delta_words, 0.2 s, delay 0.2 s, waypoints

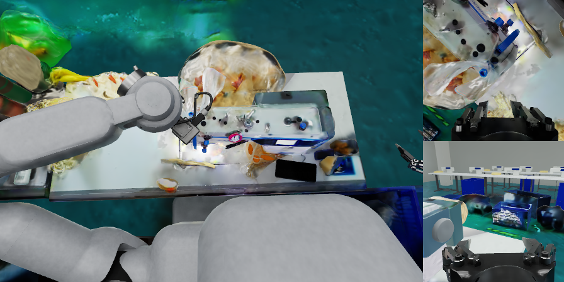R 601 715 218, -47 26 84, 87 -1 49, 88. L -116 655 289, -6 93 37, -69 23 -69, 38. Camera 945, 0 96 28, 100 0 0

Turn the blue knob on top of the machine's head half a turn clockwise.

L right 20 cw 2 tipleft 1 close 1
